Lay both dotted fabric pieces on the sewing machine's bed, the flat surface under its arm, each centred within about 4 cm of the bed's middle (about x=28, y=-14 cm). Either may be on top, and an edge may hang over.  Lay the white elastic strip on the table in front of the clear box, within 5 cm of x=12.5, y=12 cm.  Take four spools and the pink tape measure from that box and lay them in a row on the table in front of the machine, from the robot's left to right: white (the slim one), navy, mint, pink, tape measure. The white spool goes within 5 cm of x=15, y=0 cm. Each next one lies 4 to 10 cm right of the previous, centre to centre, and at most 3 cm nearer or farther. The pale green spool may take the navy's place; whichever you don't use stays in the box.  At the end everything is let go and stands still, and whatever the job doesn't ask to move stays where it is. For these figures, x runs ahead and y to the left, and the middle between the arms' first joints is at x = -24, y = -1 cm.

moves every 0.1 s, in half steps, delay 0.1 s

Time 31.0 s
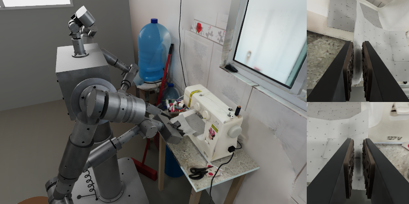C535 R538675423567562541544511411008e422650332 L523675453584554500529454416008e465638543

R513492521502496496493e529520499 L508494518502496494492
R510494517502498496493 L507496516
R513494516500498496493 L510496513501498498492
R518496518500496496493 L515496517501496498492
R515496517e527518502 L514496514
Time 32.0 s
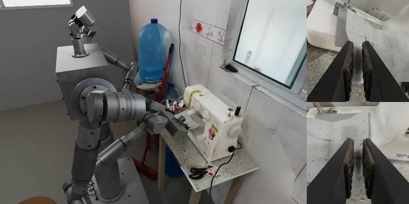C535 R545673431568559544548510413008e432658336 L529673460586550505531454417008e466636548

R518498509e534516496 L516500509501500498492
R520500510 L518500509
R523502512 L522502509
R518500509 L520500508
R519500508499500497493 L520500508
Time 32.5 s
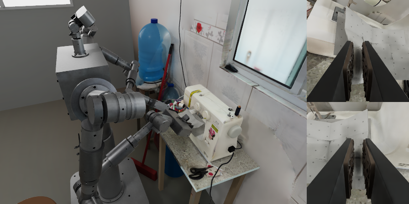C535 R551673434568558545549509413008e440662339 L534673463587549505531454417008e467635549

R524502510e534514501 L524504510501498498492
R520502508e533512498 L518504509
R521504506 L518504509
R522506509503498499493 L521506511
R519504508 L517506511
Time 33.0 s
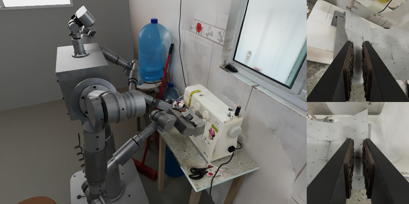C535 R556674436568557545549509413008e446664340 L539674465587549506531455416008e467634551

R517508505 L514510512503500499492
R520514504503500499493 L518514514503500497492
R516510502 L513512510
R511514500504502500493 L509514510503502499492
R511520500505502498493 L508520512505502498492
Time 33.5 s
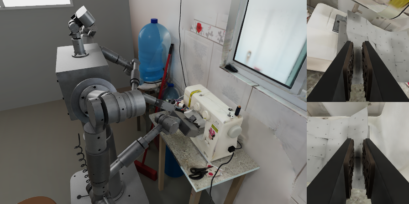C535 R561676437569556547549511414008e449665339 L544676468588547506530455416008e467633553

R507518499 L506518511
R505518498504500500493 L505518509503502499492
R507520499507500499493 L505522509503502497492
R505520498 L505520509
R502510501502500501514 L500508504502500501516
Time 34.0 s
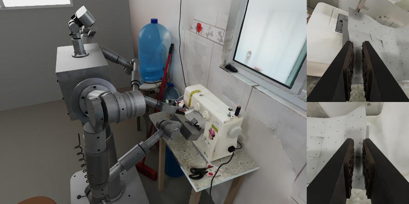C535 R563680438570552549549514414008e449665337 L546680470589545507528458414008e467633554

R498502504502500501512 L499502502500500500516
R498498506 L500500500500500500507
R498498506 L500498500
R494490500 L494490498
R487484495 L487484495
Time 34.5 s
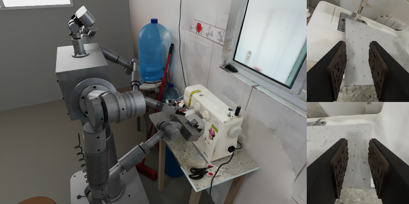C535 R563681438570552549549515414021e448664336 L546682471589545507528458414024e467633554

R483482493 L482482491
R480482492 L480482490
R485488494 L485486494
R483490493500500500507 L485488494
R480486492500500500507 L481486492
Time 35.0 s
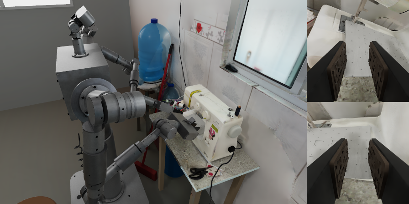C535 R559677436570552549549516414021e445663335 L542678470589545508529458414024e467634554

R481488492 L481488492
R491496496 L491494494
hold
hold
hold
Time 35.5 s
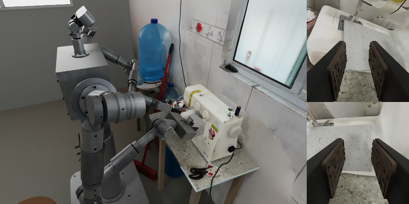C535 R556675435570552549549515414027e443662333 L539676469589545508528458414024e467634553

hold
R501500492e503500493
R504500469497502501500e517500468
R506502442494504504500e537500435
R506500421493504506500e556494404
R502496406491504505500e568482381
R497490395489506506500e577468369
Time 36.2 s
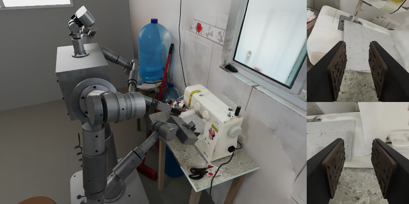C535 R556675422569556545546514412027e451661319 L539676469589545508528458414024e467634553

R492486393487506505500e584452368
R487482395485504505500e584436372
R482482400483504506500e582426384
R481482410483504504500e575422401
R480484423484504502500e561424419
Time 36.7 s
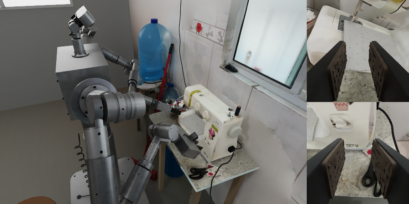C535 R553671395568565534540506409027e471648288 L539676469589545508528458414024e467634553

R484488439487504501500e547438443
R490492466493502501500e526460467
R496498488e510482487
hold
hold
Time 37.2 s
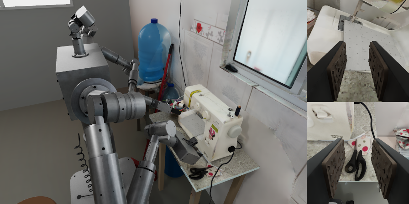C535 R550669385568568528538500407027e480636277 L539676469589545508528458414024e467634553

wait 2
L498502510501498503500e499500502
L493506532505490513500e499502502
L483510558509480525500e498502499
L467514571513476538500e499504497
L449516572513478547500e497504497
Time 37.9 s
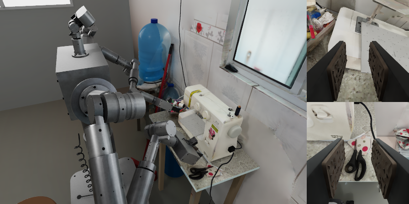C535 R550669385568568528538500407027e481636277 L536677478581556519542468415024e466634553

L437514565513482548500e497504497
L433510553513488548500e497504497
L439504538509494541500e499504497
L461500521504498523500e498502499
L484498507501500509500e500502500
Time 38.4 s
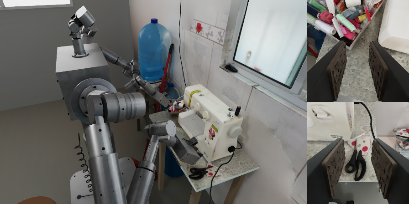C535 R550669385568568528538500407027e481636277 L522680491551578535559497419024e466635553

hold
hold
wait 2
L507504509501496503500e503498499
L523516533503488514500e507490503
L540528560502480527500e515480510
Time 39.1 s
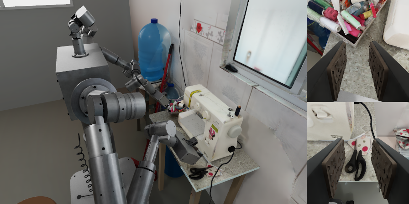C535 R550669385568568528538500407027e481636277 L520681494545582536561502421024e466634553

L551528577496474535500e519470516
L548526584488468540500e522464520
L540518577479464541500e522462520
L534508559472466538500e520464519
L527498539467470532500e518466514
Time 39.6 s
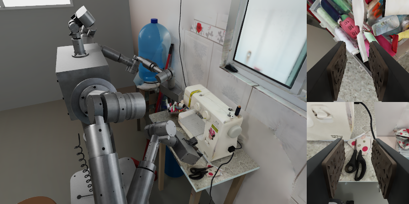C535 R550669385568568528538500407027e481636277 L531689513504594533576519438024e471627557

L520492521471476525500e514474512
L511492509481486514500e509482506
L506494502491494505500e504494502
hold
hold
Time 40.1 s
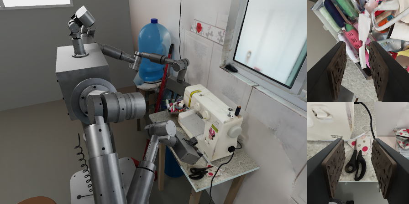C535 R550669385568568528538500407027e481636277 L535687518485598515582520446024e473622559

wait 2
L500508500e498504499
L497524503e493510501
L494528504e493512501
L497516503e495506502
hold
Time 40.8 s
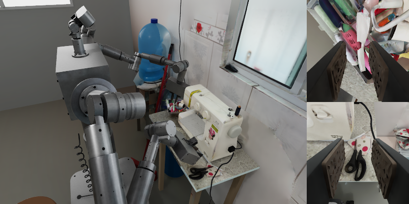C535 R550669385568568528538500407027e481636277 L535690518486598514582520446024e472623559

hold
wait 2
L504504502497500497500
L507506503495502496500
L506508507495502496500
L505506504495500496500
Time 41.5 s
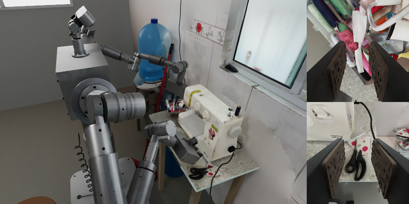C535 R550669385568568528538500407027e481636277 L535692517487598513581518445024e472624560

L503508503495500496500
L500508504
L498508504496500498500
L501506503
L501506503496500498500
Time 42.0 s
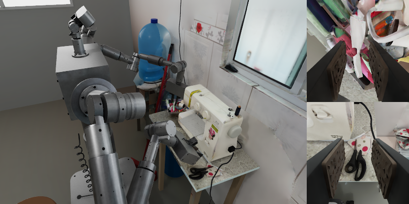C535 R550669385568568528538500407027e481636277 L536694518490599509582513444024e469626563

L499506502
L499506502499500497500
L501504503
L501504503498500499500
L499504502
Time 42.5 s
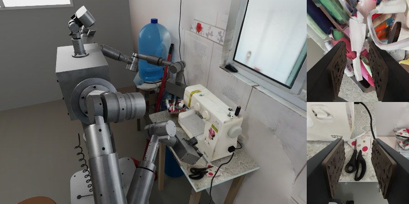C535 R550669385568568528538500407027e481636277 L536695519492599507582511443024e468627564

L500504500
L500504500
L500504500
L500506500
L500506500
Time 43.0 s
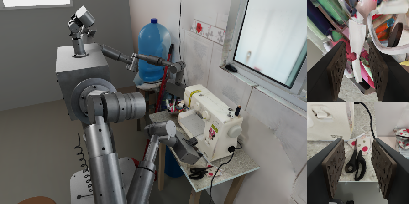C535 R550669385568568528538500407027e481636277 L536696519492600506582510443024e468627565

L499504502
hold
L500502500500500500495
L500500500500500500495
L500500500500500500490
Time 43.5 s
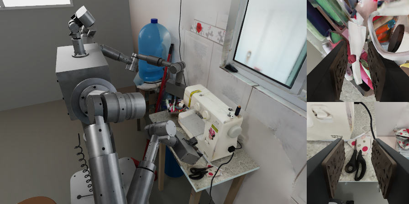C535 R550669385568568528538500407027e481636277 L536696519492600506582510444020e467627565

L500502500500500500490
L500500500500500500492
L500500500500500500493
L500500500500500500494
L500500500500500500495
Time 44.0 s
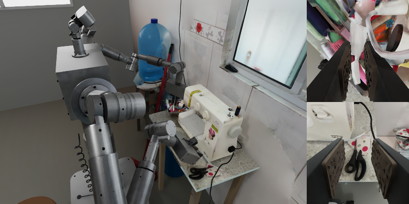C535 R550669385568568528538500407027e481636277 L536696519493600506582509444013e467627565

L500500500500500500495
L500500500500500500505
hold
hold
hold
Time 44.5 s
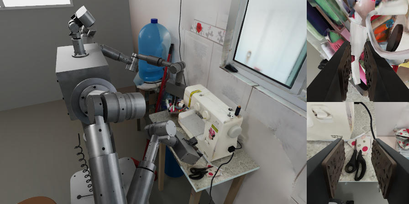C535 R550669385568568528538500407027e481636277 L536696519493600506582509444013e467627565

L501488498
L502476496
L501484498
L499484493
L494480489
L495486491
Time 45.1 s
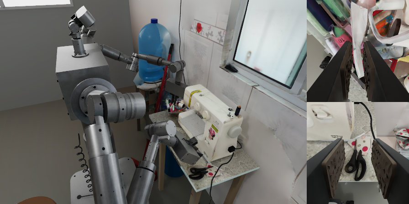C535 R550669385568568528538500407027e481636277 L535693518492599507582511443010e468627565

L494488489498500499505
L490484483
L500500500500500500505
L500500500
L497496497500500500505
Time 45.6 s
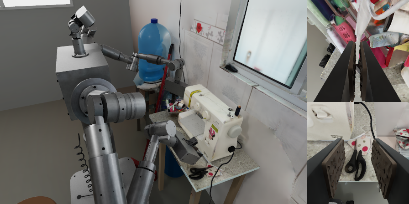C535 R550669385568568528538500407027e481636277 L534691516492600506582510443003e468627565

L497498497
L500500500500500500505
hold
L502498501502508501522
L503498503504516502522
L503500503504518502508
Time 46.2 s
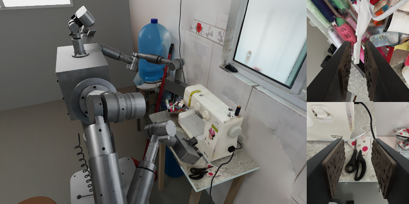C535 R550669385568568528538500407027e481636277 L534690516492599507580510440018e468626565

L503502503506518502500
L501500503504512502500
hold
hold
hold
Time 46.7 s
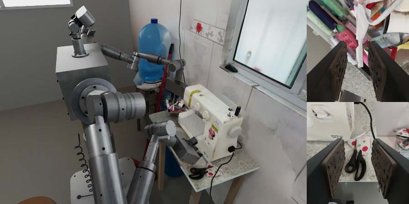C535 R550669385568568528538500407027e481636277 L535690518492599510573513433022e470625564

hold
L504504502
L505508504498502499500
L502508505496502498500
L502508505496502498500
L502508505
L503506503498502499500
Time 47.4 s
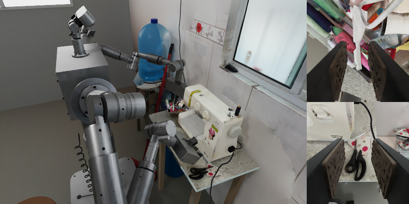C535 R550669385568568528538500407027e481636277 L535691518493599509571511431022e469625565

L503506503
L503506503498502499500
L501504503
hold
L502504501
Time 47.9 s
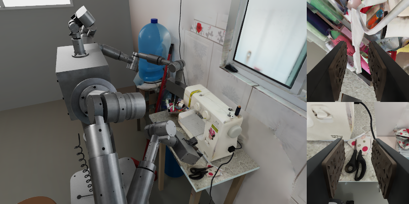C535 R550669385568568528538500407027e481636277 L536693518493600508570510430022e468625565

L502504501498500499500
L502504501
L501504503499502497500
L502504501
L501506503
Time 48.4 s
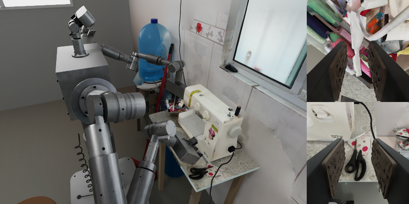C535 R550669385568568528538500407027e481636277 L536694519495600507570508429022e468626566

L504504502498500499500
L502504501
L501504503498500499500
L501504503
hold
